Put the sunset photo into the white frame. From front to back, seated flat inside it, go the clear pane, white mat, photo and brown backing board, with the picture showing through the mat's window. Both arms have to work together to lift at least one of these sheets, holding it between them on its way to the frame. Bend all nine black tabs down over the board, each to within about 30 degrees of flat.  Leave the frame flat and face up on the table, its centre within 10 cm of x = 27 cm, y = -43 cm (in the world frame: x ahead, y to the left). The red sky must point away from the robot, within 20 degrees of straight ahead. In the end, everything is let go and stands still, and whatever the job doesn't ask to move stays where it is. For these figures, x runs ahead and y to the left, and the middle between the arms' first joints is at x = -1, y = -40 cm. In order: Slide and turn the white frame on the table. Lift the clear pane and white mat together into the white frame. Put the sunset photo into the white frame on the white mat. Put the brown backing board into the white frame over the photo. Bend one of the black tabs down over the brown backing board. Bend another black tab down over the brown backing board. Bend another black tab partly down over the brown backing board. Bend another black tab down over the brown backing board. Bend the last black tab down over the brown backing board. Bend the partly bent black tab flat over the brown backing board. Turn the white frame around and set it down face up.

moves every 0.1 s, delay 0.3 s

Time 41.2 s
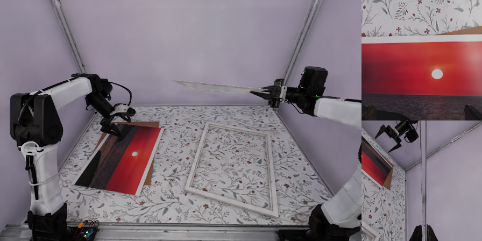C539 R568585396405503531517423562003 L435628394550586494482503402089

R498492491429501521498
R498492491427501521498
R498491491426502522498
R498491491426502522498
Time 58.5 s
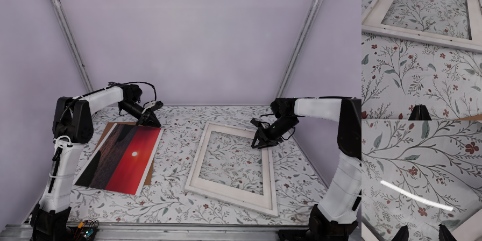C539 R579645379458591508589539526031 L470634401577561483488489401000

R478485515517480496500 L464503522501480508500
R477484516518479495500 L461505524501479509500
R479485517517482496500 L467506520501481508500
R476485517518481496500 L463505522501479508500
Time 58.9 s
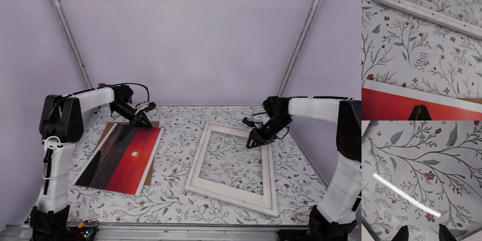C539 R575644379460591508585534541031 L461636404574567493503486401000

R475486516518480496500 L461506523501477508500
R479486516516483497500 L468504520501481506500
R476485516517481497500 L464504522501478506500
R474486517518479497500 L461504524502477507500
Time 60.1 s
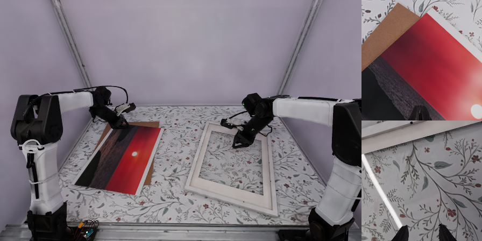C539 R558642379464592513553508584031 L431643411553582523557487419000

R471498516516479497500 L459501524504475505500
R475499516514483497500 L467500520504479504500
R471501515515481497500 L462501521505477504500
R470502516516480496500 L458501523506475504500
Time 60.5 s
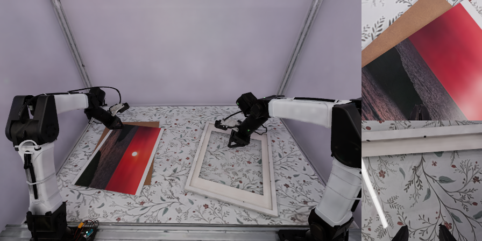C539 R553640380464592517538498593031 L423646414544584532571489431000

R465502516518476496500 L452502525506471504500
R461503516519474496500 L446502527507468504500
R460504516519474496500 L445502528508467504500
R460504517520474496500 L446504527508467504500
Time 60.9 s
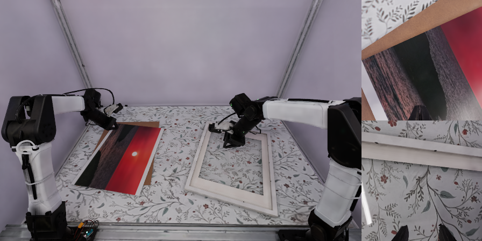C539 R547641380464591519523489597031 L415648416535586538582492443000

R460505517520474496500 L446505527508467504500
R460505517521473497500 L446506527508467504500
R459505517521473497500 L452512524508470503500
R458505517521473497500 L458519521506474502500
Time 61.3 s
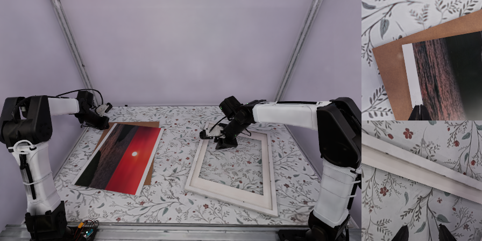C539 R539644380464591521498477597031 L402650420519586548595497468000

R457506517521474497500 L470527516504481502500
R457506516521474497500 L479530512503487501500
R458507515521475497500 L486528510503491501500
R461506515520477498500 L489523510503493501500
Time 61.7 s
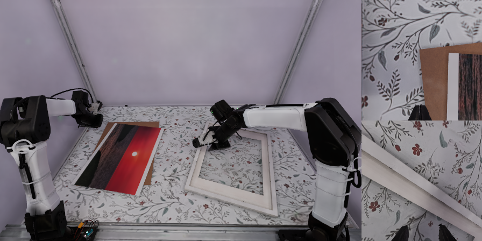C539 R529648382462589524471463588031 L392651425504583555600501492000

R465503515518480499500 L489517511503494501500
R469501514516483500500 L490515510503495501500
R472500514514486500500 L490514509503495501500
R473500513513488501500 L491514508503495501500
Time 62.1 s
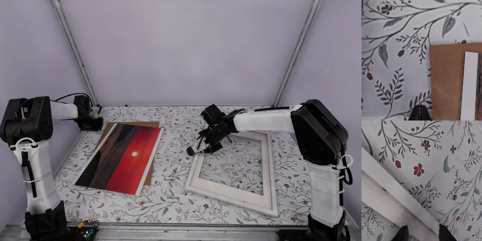C539 R521652382460588527451455574031 L391657425502583555600501496000

R475500512511489501500 L491515507502495501500
R476501511510490501500 L491515507502496501500
R477500510510491501500 L491515507502496501500
R476500510510491501500 L491515507502496501500
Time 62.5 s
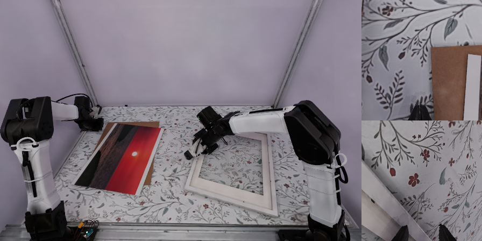C539 R518652384458586529443450565031 L391657426501583556600501496000

R478500509509492501500 L491515506501496501500
R481499509507494502500 L491514506501496501500
R484498509506496502500 L491512506501496501500
R485497509506498502500 L491512506502496501500
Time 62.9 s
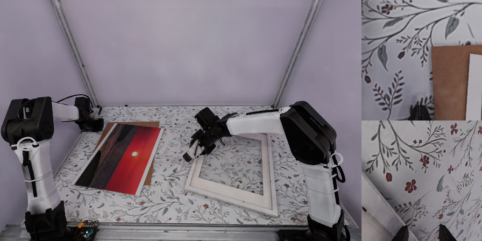C539 R515653384457585529437448559031 L390658426501582557600501497000

R485498509505498502500 L491511506502496501500
R485497509505498503500 L491511506502496501500
R487498507504499502500 L492510505501496501500
R493499504503499502500 L494506504501497500500
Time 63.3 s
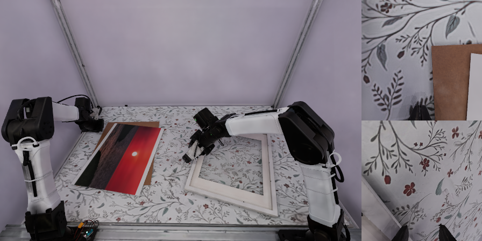C539 R514654384457585530436448556031 L390659426501582557600501497000

R497499502 L497505501
L498505499
L500505497
R502501500 L500505496
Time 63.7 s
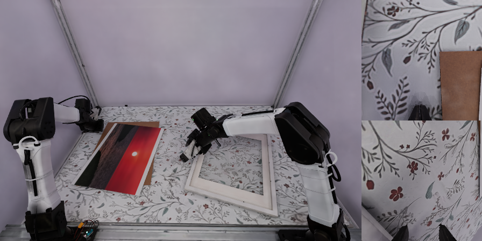C539 R511653386454583532436444553031 L389660428499581559600502499000

R502502499 L500505496
R502502499 L500505496
R502502499 L500505497
R502502499 L500505497
R502502499 L500505497
R502502499 L500505497
R502502499 L501504497
R502502499 L501504497
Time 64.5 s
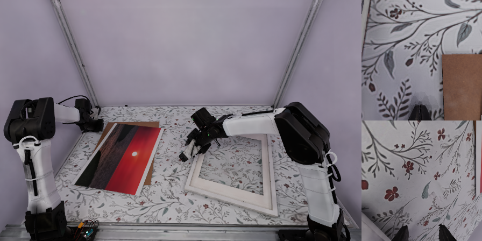C539 R510653387454582533436443552031 L388660429499580560600502500000

R502502499 L503503497
R502502499 L504503497
R501502499 L507503497
R501502499 L511503497
R501502498 L514502497
R501502499 L517502497
R501502499 L522502498498502500500
R501501499 L529502499498503500500
R501501498 L535502500498505499500
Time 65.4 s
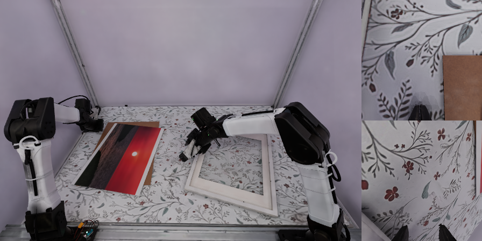C539 R510653387454582533436443552031 L388660429497580560600502502000

R501501498 L540502501498507498500
R501501499 L542502502498508497500
R500500499 L541502502499508497500
L541502502499508497500
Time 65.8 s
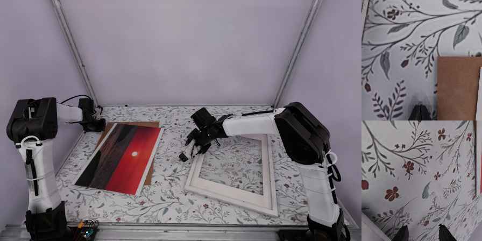C539 R510653387454582533436443552031 L391660429495580559600505502000

L543502502499508497500
L546502502499509496500
L546502502499510496500
L545502501498510496500
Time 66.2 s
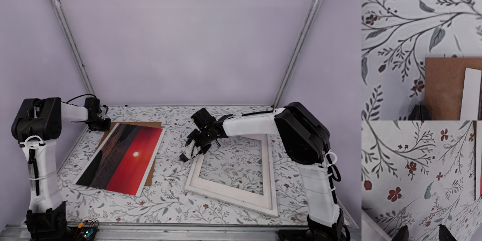C539 R511653386454583533436444552031 L397660430496581559600506499000

L545502501498511496500
L546502501498511496500
L546502500498512496500
L547502499498512496500
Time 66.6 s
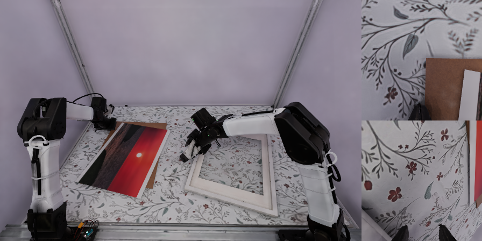C539 R511653386454583532436444552031 L405660432499580559600506494000

L547502499498513496500
L547502498498513496500
L547503497498513496500
L548502496498514496500
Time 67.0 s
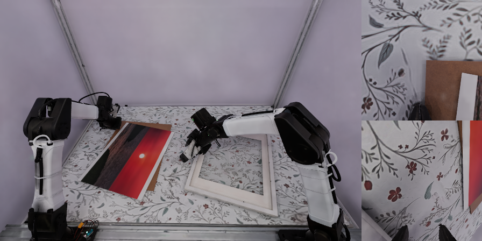C539 R511653386454583532436444552031 L412660434502581559599506488000

L548503495498514496500
L548502495498514497500
L548503494498514497500
L547503494498514497500
